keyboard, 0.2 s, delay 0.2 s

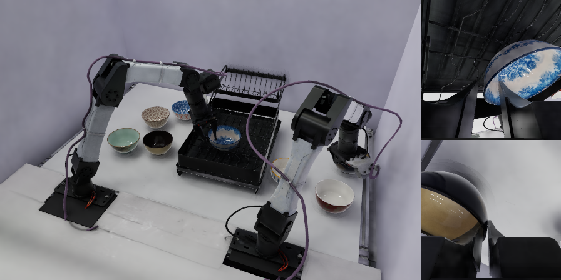R 447 761 893, 20 98 9, -89 22 -41, 7. L -1 709 961, 29 96 4, 94 -29 16, 30. Camera 820, 0 60 80, 100 0 0

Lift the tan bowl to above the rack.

R> a13 r20 s1 k2 q2 j1 x7 L> a13 r13 s5 k1 j2
